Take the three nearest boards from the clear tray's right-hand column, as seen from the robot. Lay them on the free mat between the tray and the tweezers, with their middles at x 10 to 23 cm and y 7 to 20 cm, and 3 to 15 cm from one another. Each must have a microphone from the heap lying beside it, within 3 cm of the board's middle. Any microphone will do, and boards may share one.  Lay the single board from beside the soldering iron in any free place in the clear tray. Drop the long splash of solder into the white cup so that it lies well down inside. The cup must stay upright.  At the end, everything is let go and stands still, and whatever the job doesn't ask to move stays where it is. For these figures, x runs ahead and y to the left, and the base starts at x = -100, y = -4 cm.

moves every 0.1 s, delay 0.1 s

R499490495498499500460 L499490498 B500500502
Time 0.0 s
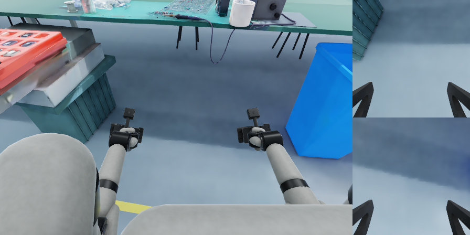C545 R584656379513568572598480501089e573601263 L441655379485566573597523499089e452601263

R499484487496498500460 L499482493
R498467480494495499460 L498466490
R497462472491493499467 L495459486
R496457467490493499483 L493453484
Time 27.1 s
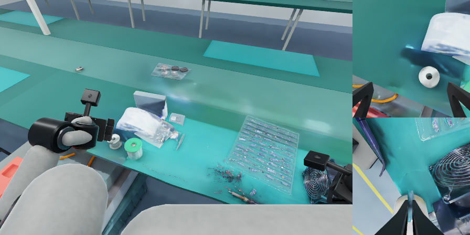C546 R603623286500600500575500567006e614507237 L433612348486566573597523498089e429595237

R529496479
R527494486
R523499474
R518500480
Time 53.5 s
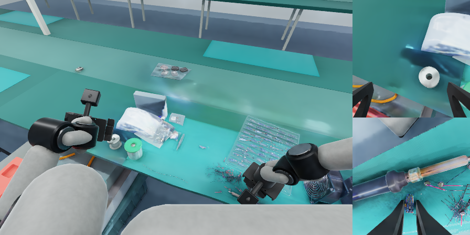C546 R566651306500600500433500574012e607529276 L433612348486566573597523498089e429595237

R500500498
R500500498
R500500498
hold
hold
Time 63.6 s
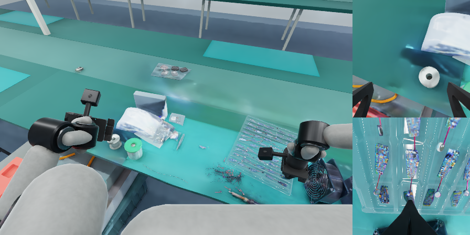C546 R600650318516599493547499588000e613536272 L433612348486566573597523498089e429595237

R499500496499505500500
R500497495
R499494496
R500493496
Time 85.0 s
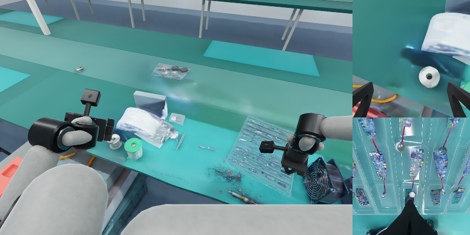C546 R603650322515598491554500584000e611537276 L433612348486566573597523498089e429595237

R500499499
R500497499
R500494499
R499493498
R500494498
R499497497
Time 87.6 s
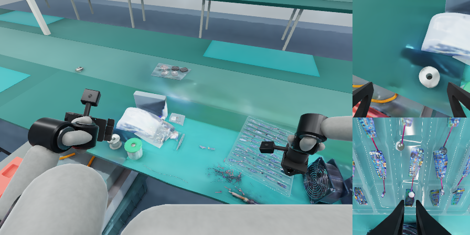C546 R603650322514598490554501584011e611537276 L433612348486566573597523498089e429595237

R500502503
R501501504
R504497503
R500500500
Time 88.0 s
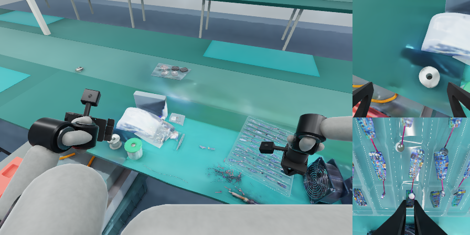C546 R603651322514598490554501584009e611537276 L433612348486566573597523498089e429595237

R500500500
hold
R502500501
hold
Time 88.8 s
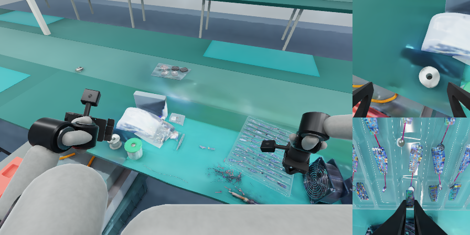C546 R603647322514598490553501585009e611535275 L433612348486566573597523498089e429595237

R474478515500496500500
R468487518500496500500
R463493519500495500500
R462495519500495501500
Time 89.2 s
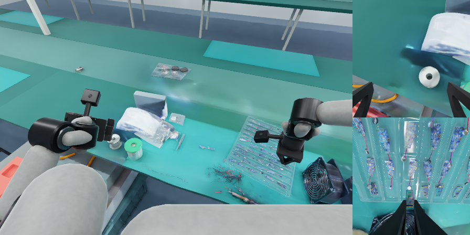C546 R595640327516598491549500587009e608532278 L433612348486566573597523498089e429595237

R463496520500496501500
R463497521501496501500
R465499521501496500500
R465499520500496500500
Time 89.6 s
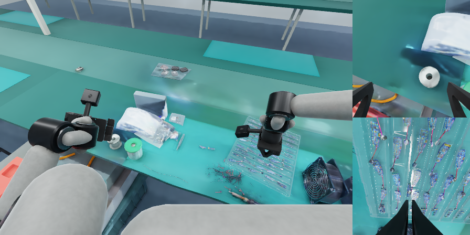C546 R579639335516598492543501590004e603535285 L433612348486566573597523498089e429595237

R500500500500500500500
R500500500500500500500
R508500500
R496501504
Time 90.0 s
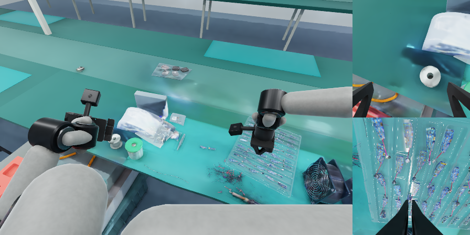C546 R578639336516598491544501590004e601536287 L434612348486566573597523498089e429595237

R494500501
R497500500
R498500500
R498500500
R511500493500503500500
R522501487500506500500
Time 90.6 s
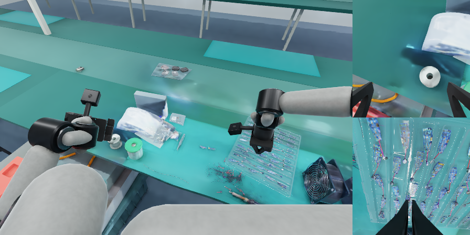C546 R577639336516598491543501590004e601536287 L433612348486566573597523498089e429595237

R527501488501507500500
R524504490501506500500
R517507492501505500500
R513507493500504501500
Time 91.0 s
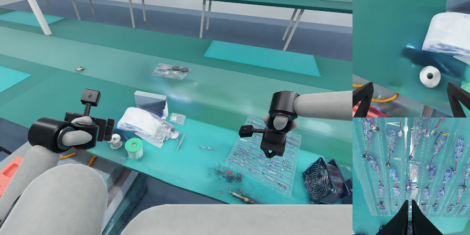C546 R585639332516598491550500587004e605535283 L433612348486566573597523498089e429595237

R511506494500503501500
R511505495501503500500
R508504496
R504505499
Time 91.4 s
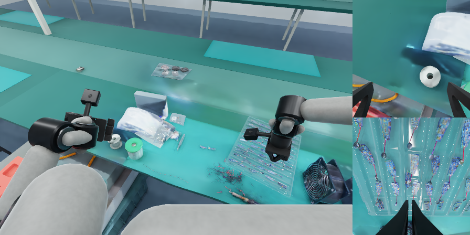C546 R589641330515598490553500585004e606535281 L433612348486566573597523498089e429595237

R501507500
R501508501
R501507501
R501506503
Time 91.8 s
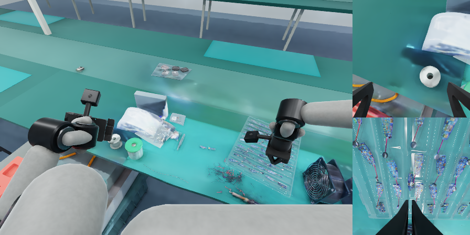C546 R589643328515598490553501585004e607537281 L433612348486566573597523498089e429595237

R500504503
R501502502
R501500503
R501500503
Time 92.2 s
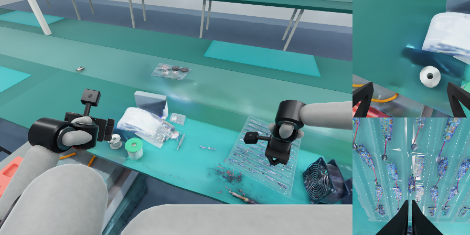C546 R589644328514598490553501585004e607537281 L433612348486566573597523498089e429595237

R501500503
R501500503
R501501502
hold
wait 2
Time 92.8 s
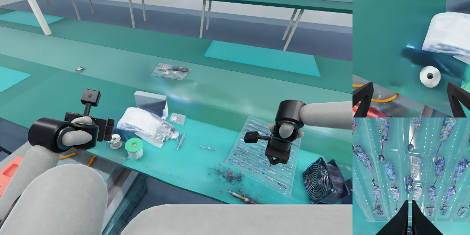C546 R589645329515598490553500585004e607537281 L433612348486566573597523498089e429595237

hold
R501499500500496501532
R500498500499491501532
R501498497498485501520
R501495499499482502500
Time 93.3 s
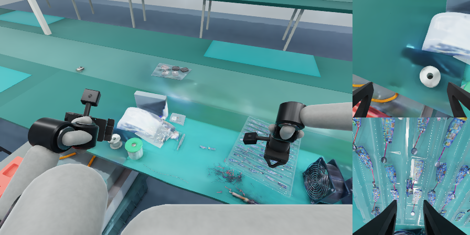C546 R589645329514599492546501589033e607536281 L433612348486566573597523498089e429595237

R502494500500481502500
R503494499499481502500
R502495498499481502500
R502494499499481501500
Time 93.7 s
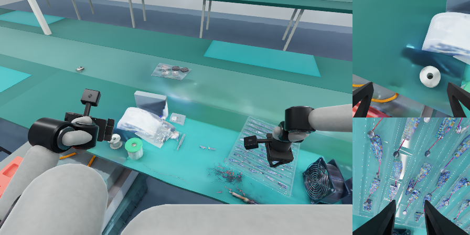C546 R589644330512599495520503598035e607532279 L433612348486566573597523498089e429595237

R502494499499481501500
R501495498499481502500
R502495499499481502500
R504495498499482501500
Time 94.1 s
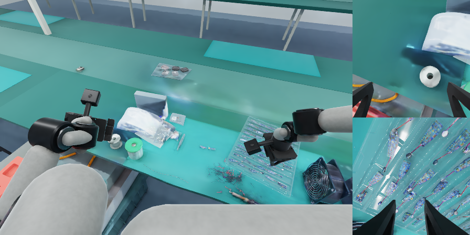C546 R587643331509600498492503600035e607528277 L433612348486566573597523498089e429595237

R504496500499482501500
R504497500499482500500
R504499500499481500500
R502500499498481501500
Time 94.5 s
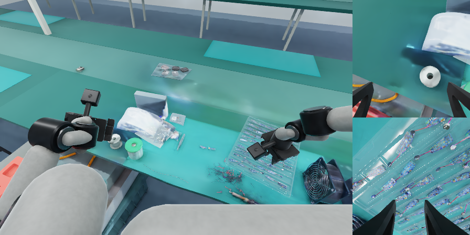C546 R586642331506600500465502594035e607526276 L433612348486566573597523498089e429595237

R503501499498482501500
R503502499499481501500
R501503499499480501500e502504500
R501503500500481501500e502505500
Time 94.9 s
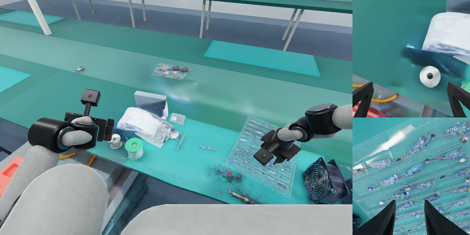C546 R587642331504600499441503581035e607526276 L433612348486566573597523498089e429595237

R501503500500482502500
R504505497499482501500
R503504498499484501500
R499503499499486502500
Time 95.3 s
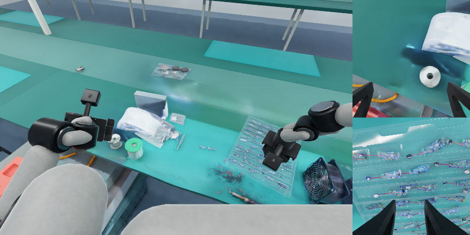C546 R587643332502600500421501561035e607527277 L433612348486566573597523498089e429595237

R500505499499493501500
R501507500
R500506499
R500505500
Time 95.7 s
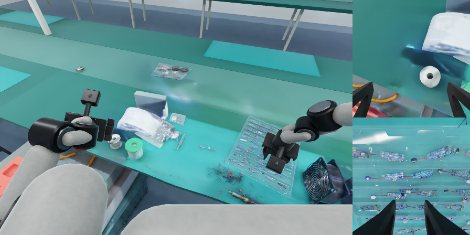C546 R587645331500600499417501556035e606528278 L433612348486566573597523498089e429595237

R501504501
R501503501
hold
hold
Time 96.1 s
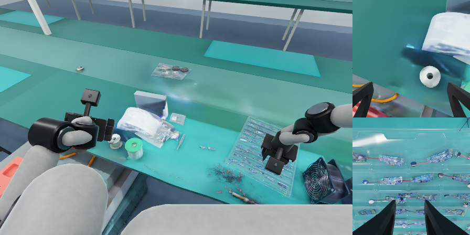C546 R586646331500600498417501555035e606529279 L433612348486566573597523498089e429595237

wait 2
R501503500
R501506500
R501506499
R500505499
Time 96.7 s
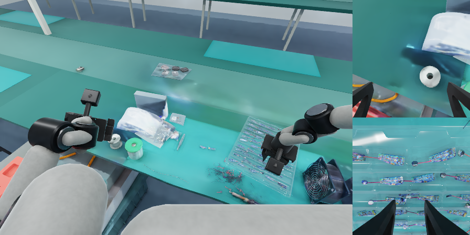C546 R587647331500600499417501555035e606530279 L433612348486566573597523498089e429595237

R499505500
R500506500
R500506500
R500503500
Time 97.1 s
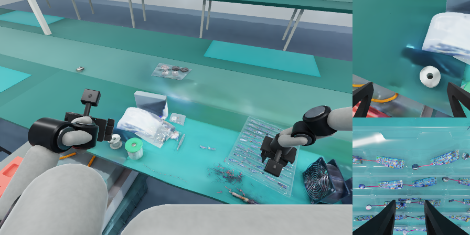C546 R587649331500600499417501555035e606531280 L433612348486566573597523498089e429595237

R500500500
R500500500
hold
hold
R500500499
R499500498
R499500498
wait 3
R499500498
R498500497
R498501496
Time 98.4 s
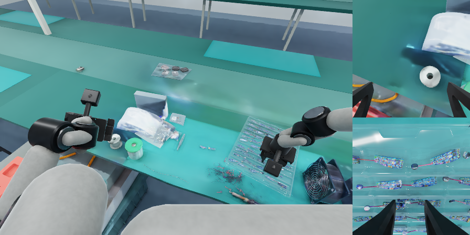C546 R587649331500600499417501556035e606532280 L433612348486566573597523498089e429595237

R500501496
R500501496
R500501496
R501502496
R501501497
R501500498
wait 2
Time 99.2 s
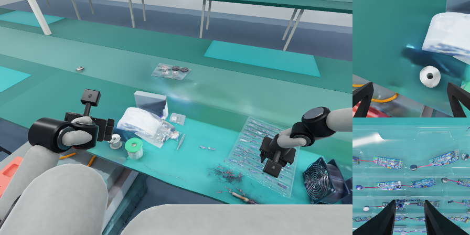C546 R586649331501600499417501555035e606531280 L433612348486566573597523498089e429595237

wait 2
R501501500
R502502500
R502501501500500500488
R501501501500500500488
R500501501500500500492
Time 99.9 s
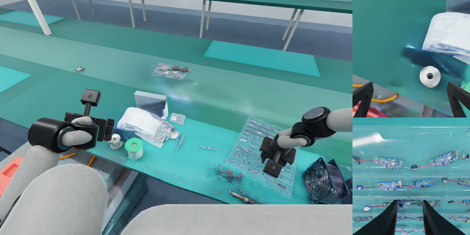C546 R586649331501600499417501555027e606531280 L433612348486566573597523498089e429595237

hold
hold
hold
hold
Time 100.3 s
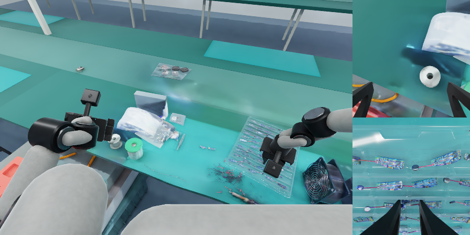C546 R587650331501600499417501556022e606531279 L433612348486566573597523498089e429595237

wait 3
R499495500
R500491500
R499490502506498497514
R499492503512496493514
R498495501515495492509
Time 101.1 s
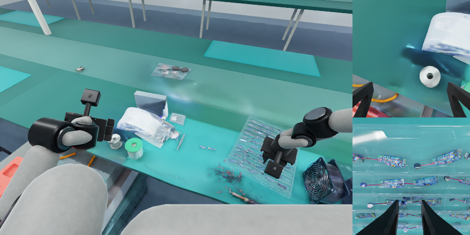C546 R587648330504600504416501554030e607530278 L433612348486566573597523498089e429595237

R498496503515496492500
R500497504515496492500
R499499505515495492500
R498499502509497496500
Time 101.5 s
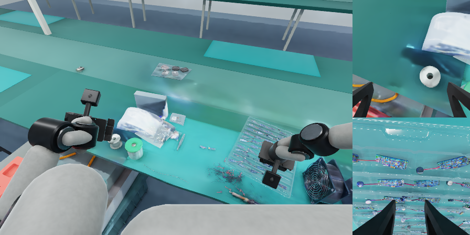C546 R587648331515596524413501549035e607528276 L433612348486566573597523498089e429595237

R497499501503499499500
R498498502
R498498502
R498498502
R497498502
R498498501
R499499501
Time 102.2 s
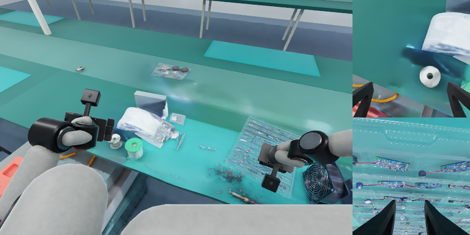C546 R587648331517594529412501547035e608528275 L433612348486566573597523498089e429595237

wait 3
R499499502
R498499503
R499501502
R499503502
R499504502
R499505501
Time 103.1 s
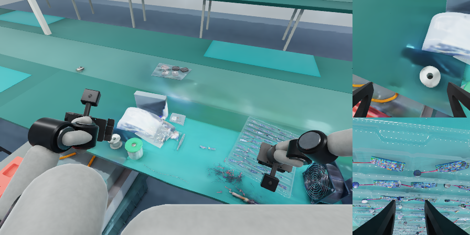C546 R586648332516594530412501547035e607528276 L433612348486566573597523498089e429595237

R501504500
R500504499
R500502500
hold
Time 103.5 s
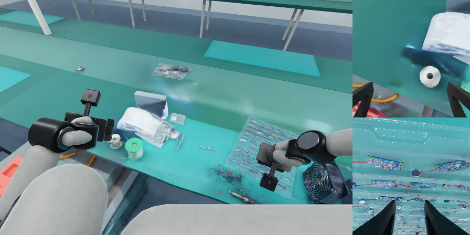C546 R586649332517594530412501547035e607529276 L433612348486566573597523498089e429595237

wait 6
R500501500
R500502499
R500503499
R500503499
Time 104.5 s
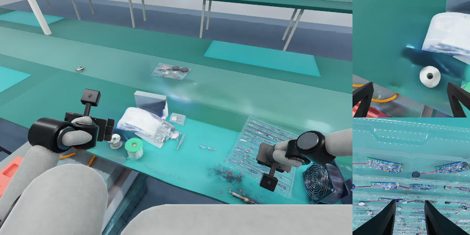C546 R586649332517594530412501547035e607529276 L433612348486566573597523498089e429595237

R499504498
R499504498
R499503498
R499502497
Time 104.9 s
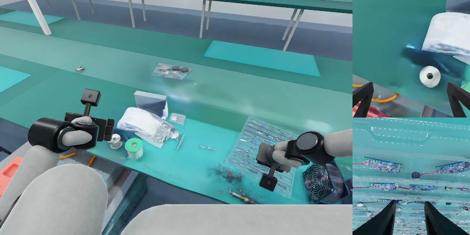C546 R586650333517594530412501547035e607530277 L433612348486566573597523498089e429595237

R499502497
R499502497
R499502497
R499502497
R499502498
R500500500
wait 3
R500499499494500503500
R500498498487500505500
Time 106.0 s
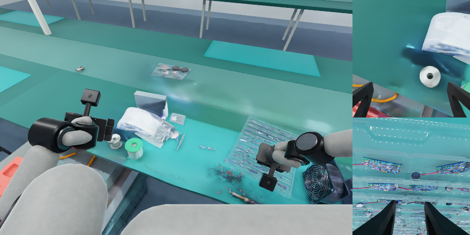C546 R586650333516595528412501547035e607530277 L433612348486566573597523498089e429595237

R500497498484501506500
R500496500485501506500
R501498501485501506500
R502499502486501506500
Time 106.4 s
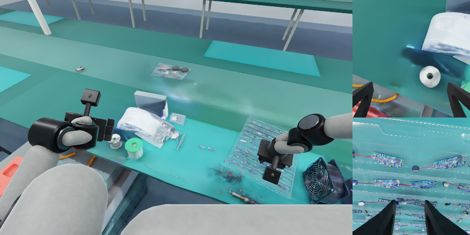C546 R586649331507599508411502546035e606530279 L433612348486566573597523498089e429595237

R502500502492501503500
hold
hold
hold
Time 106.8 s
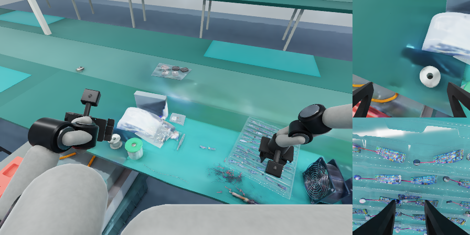C546 R586649332503600498411503546035e604531282 L433612348486566573597523498089e429595237

R502499501
hold
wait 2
R500500500501505501500
R499500498502510502500
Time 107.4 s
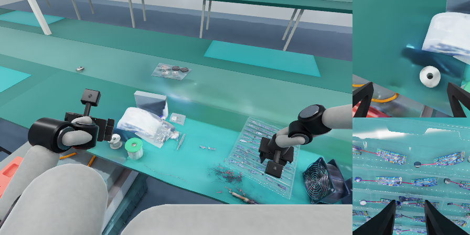C546 R586650332503600498412503548035e604532282 L433612348486566573597523498089e429595237

R499501497501507502500
R501504496
R501504497
R500502499
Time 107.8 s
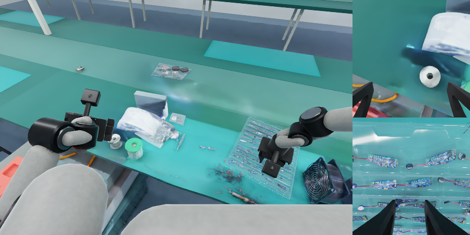C546 R585650331501600499416501554035e605532281 L433612348486566573597523498089e429595237

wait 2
R502502499
R503502498
R503503498
R502504498
R501503498
R501503498
R501503498
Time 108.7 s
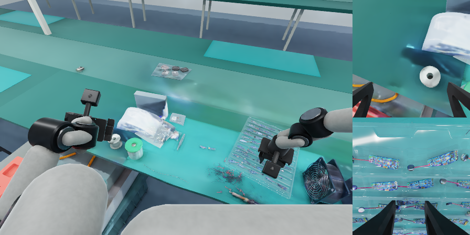C546 R585650331500600499416501554035e605532281 L433612348486566573597523498089e429595237

R501502498
R502502498
R501502498
R501502498
R501502499
R501501498500499500494
R502501498500499500494
R502501498500500500490
R501501498500500500494
R501501498
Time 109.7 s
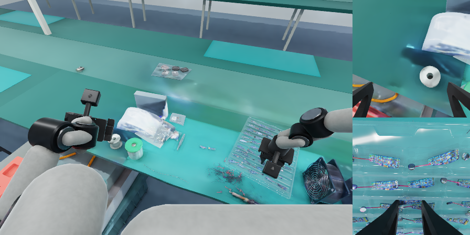C546 R586650331500600500416500554026e605532281 L433612348486566573597523498089e429595237

R500501498
R500501498
R500501498
R500501498
R501501499
R501501499
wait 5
R500501499499500499514
R500501499500500499514
